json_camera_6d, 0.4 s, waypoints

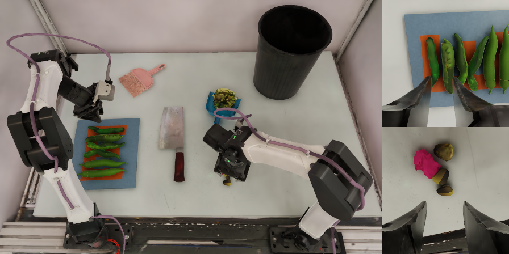R 123 151 968, 9 28 96, 94 30 -18, 45. L -292 -38 981, 59 43 69, -1 85 -52, 26. Camera 968, -2 -51 -86
{"right": {"position": [0.123, 0.151, 0.968], "rotation": [0.341, -0.912, 0.229, 0.935, 0.305, -0.181], "gripper": 0.045}, "left": {"position": [-0.292, -0.038, 0.981], "rotation": [0.808, -0.296, -0.508, -0.014, 0.854, -0.520], "gripper": 0.026}}

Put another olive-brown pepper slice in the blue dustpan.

{"right": {"position": [0.119, 0.174, 1.000], "rotation": [0.173, -0.950, 0.260, 0.982, 0.147, -0.115], "gripper": 0.045}, "left": {"position": [-0.292, -0.038, 0.980], "rotation": [0.808, -0.297, -0.509, -0.014, 0.854, -0.520], "gripper": 0.026}}
